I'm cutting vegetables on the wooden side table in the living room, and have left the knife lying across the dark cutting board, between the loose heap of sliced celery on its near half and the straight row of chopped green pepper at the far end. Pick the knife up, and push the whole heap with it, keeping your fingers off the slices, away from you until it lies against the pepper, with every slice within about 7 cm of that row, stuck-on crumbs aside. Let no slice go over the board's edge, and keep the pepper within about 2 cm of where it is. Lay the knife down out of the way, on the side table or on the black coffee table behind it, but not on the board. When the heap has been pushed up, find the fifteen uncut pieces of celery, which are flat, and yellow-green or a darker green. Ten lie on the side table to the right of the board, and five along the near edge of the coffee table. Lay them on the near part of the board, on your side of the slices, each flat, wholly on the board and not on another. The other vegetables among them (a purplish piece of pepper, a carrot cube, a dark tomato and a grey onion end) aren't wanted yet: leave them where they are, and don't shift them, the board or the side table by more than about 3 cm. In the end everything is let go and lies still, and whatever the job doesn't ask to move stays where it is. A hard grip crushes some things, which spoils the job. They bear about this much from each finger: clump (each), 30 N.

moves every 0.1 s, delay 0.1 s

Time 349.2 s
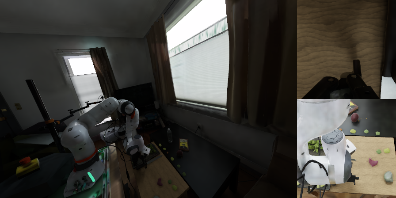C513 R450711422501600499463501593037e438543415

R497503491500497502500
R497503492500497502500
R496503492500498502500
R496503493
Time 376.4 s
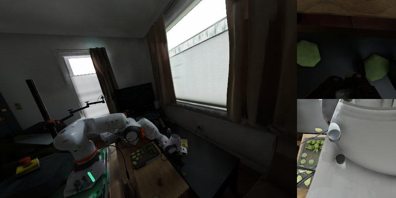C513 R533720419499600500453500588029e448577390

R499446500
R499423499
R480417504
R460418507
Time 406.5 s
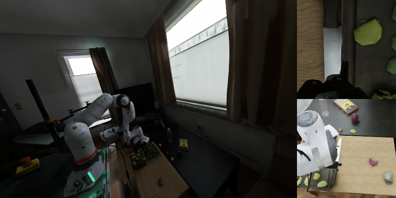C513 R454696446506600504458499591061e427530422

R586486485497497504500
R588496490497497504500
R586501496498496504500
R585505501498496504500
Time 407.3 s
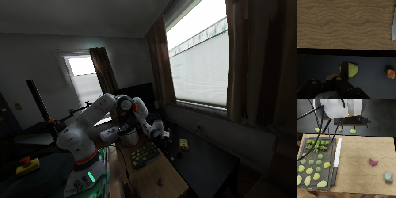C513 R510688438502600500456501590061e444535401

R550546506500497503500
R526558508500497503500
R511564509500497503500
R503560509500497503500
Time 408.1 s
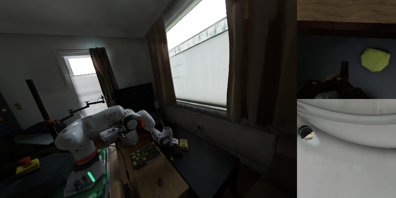C513 R522713437501600500455500589061e448564398

R501509507499498502500
R499504507499498502500
R497502506499497502500
R496502506499497502500
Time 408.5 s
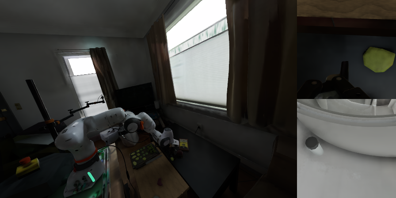C513 R523714438502600501455500589061e448568398

R495502506499497503500
R495502505499498502500
R497502504
R499501502
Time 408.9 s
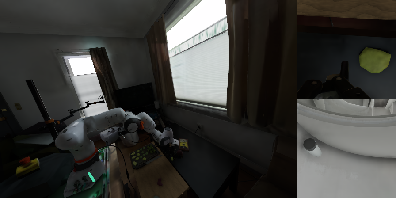C513 R522715439500600499453500588061e447569399

R500501500
hold
hold
hold
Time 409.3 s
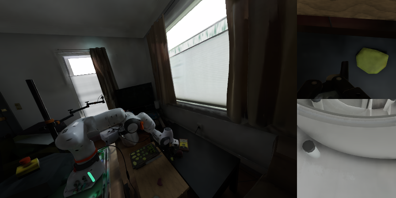C513 R522715440500600500453500588061e447570399

R500499498
R500499498
hold
hold
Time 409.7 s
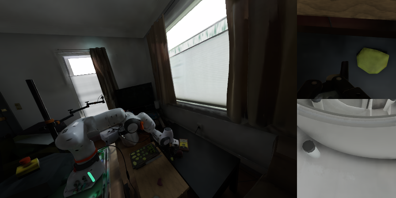C513 R522715439500600500453500588061e447570399

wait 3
R499507500
R499514501
R499518501
R500519501
R502515502
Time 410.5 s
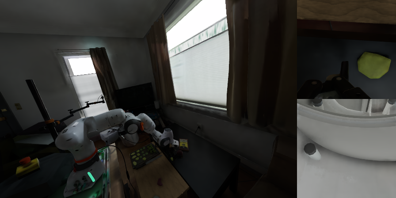C513 R521718439499600499453500588061e446572399

R503509502
R504505503
R504503503
R503502503
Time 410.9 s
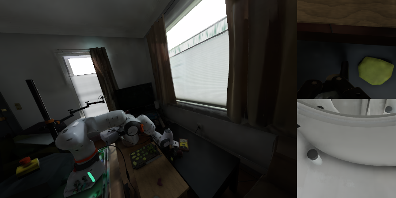C513 R521720439499600500453500588061e446575399

R502502502
R501503501
R501502501
R500502500
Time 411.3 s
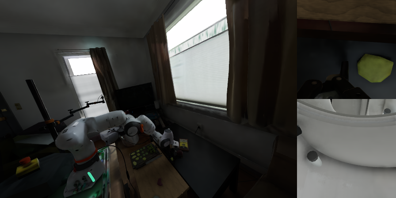C513 R522720439500600500453500588061e446576399

hold
hold
hold
hold
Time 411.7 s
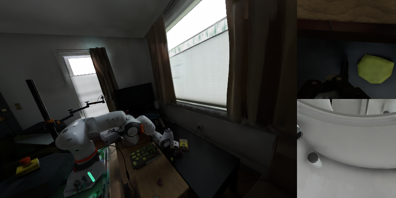C513 R522721439500600500453500588061e445576399

R500499500500500500460
R500499500500500500460
R500499500500500500460
R500499500500500500460
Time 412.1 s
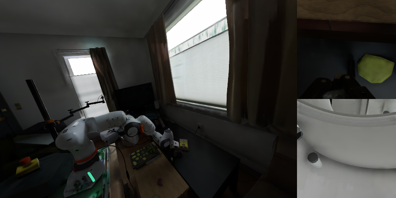C513 R522721439500600500453500588038e445576399

R500499500500500500463
R499499499500500500464
R499486499500500500464
R499473499
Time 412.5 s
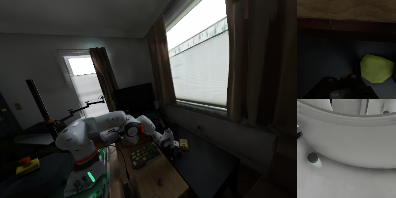C513 R522720440500600500453500588037e446574399

R499447499
R497425499
R479416499
R460415498
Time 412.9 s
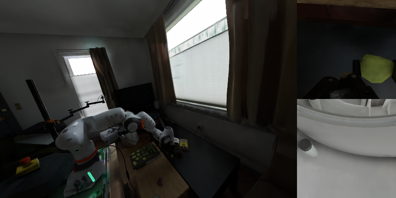C513 R525706441501600500452501588037e447563400

R429439497500502502490
R405462498500504502490
R390480499500504501490
R386488499500504500490
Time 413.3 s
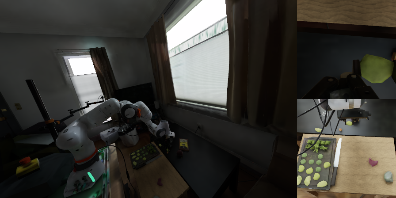C513 R507694444499600500453500588037e444542404

R389488498500504499490
R393485498500505499490
R398485498501505499490
R402487499501505499490
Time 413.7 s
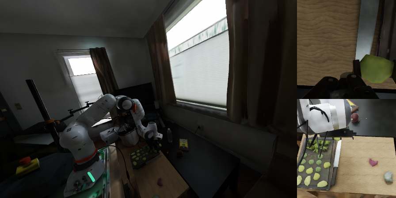C513 R476695447498600499455500589037e436533413

R425504498501504498490
R448520497501503498490
R473529497501502498490
R489536498502502498490
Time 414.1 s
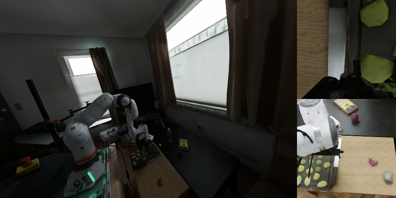C513 R458698447498600498456501590037e430531420

R498533500503502498490
R501528503503502498490
R501518506503502499490
R500509508503502499490
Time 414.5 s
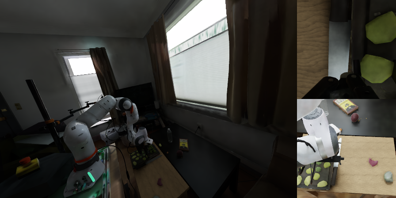C513 R456708445498600497456502590037e431539423

R500503509503502499490
R499500508503502499490
R498499507503502499490
R497500506503502499490
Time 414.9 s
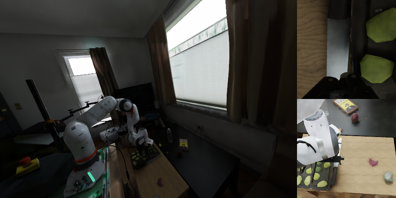C513 R457709446499600497457502590037e431541423

R496500505503502499490
R495500504
R495500502
R497499500
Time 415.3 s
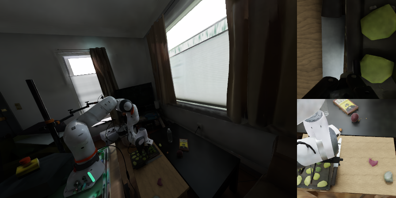C513 R457709447500600500458500591037e431541423

R498498499
R499498498
R500498498
R500498499
